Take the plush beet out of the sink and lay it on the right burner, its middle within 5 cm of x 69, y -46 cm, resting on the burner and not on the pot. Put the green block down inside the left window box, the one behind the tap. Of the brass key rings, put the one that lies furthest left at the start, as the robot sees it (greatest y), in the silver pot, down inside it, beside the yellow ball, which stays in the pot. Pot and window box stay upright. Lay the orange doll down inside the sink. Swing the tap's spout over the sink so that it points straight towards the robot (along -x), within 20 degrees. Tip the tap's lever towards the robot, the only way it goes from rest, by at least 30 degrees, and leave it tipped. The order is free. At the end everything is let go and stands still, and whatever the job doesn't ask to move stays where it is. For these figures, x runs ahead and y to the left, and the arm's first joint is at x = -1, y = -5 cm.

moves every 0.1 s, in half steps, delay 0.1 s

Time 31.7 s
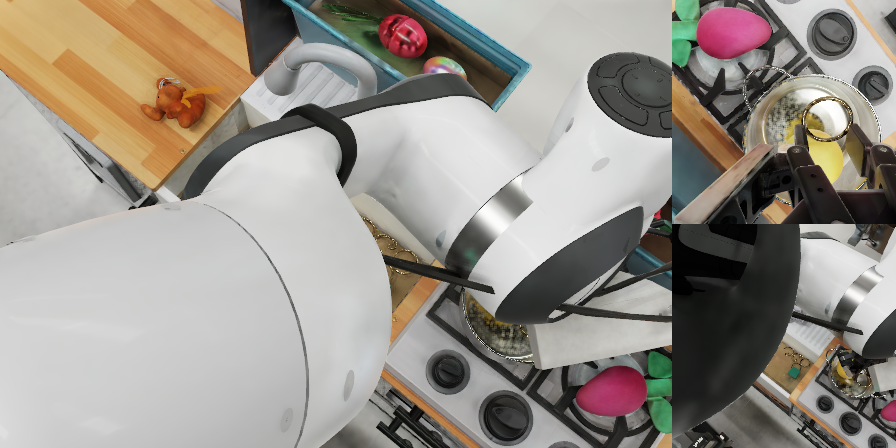C573 R550688283504598481402500481035e456567242

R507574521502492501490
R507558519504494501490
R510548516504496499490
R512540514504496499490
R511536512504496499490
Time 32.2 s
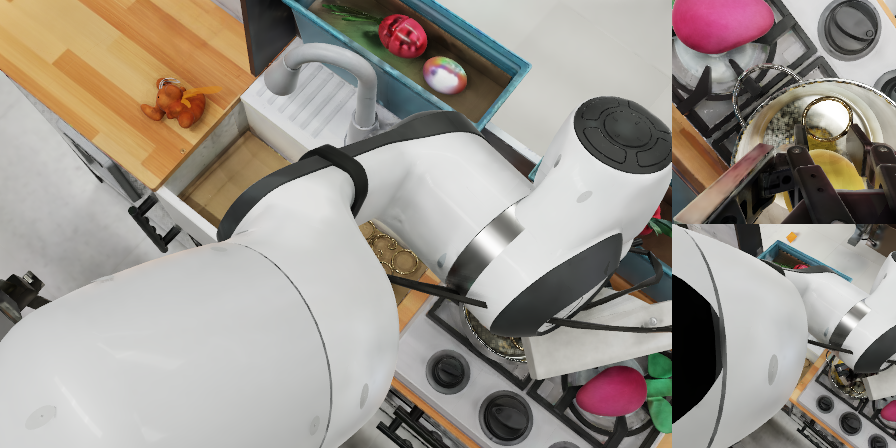C573 R551702283503598480402499478035e457582242

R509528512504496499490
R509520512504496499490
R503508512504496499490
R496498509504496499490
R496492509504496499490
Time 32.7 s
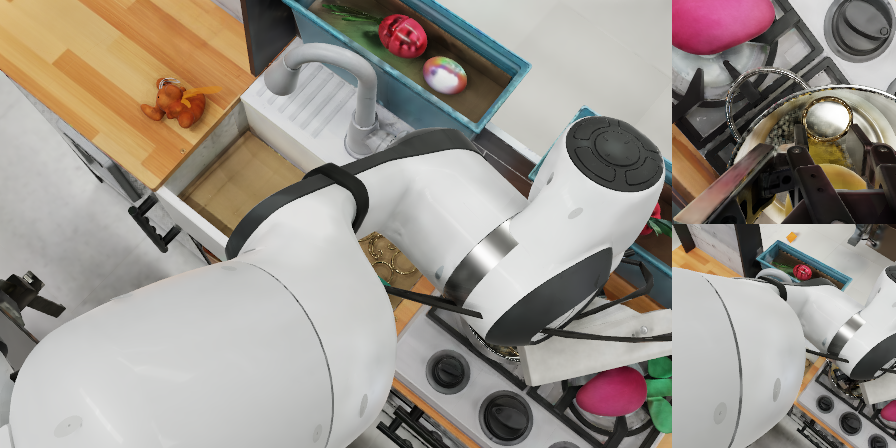C573 R551707282503598480402499478035e457587242

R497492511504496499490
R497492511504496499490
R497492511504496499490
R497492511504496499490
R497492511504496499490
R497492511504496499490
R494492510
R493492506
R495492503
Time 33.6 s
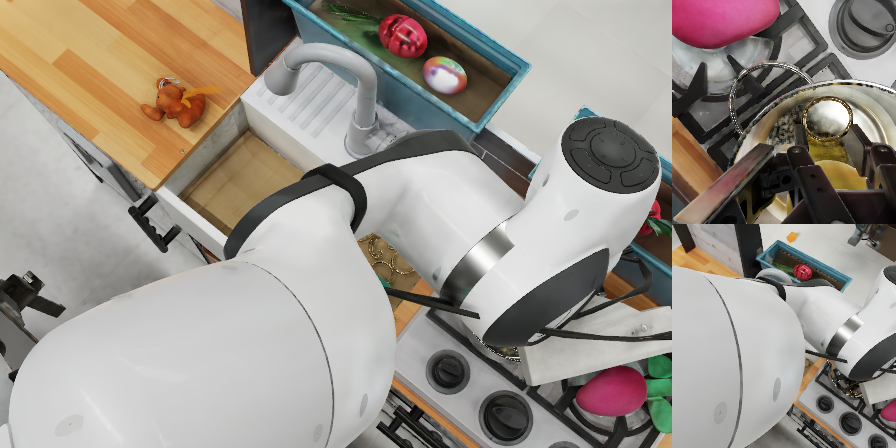C573 R552707283504598482403500476035e457587242

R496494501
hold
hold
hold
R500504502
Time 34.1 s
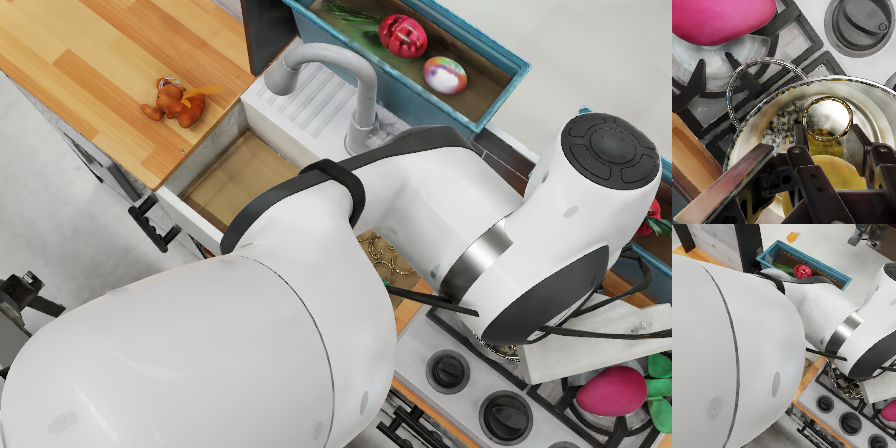C573 R551706283504598482403499476035e457584242

hold
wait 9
R502502501502500500514
R502502501502500500507
R502502501500500500507
hold
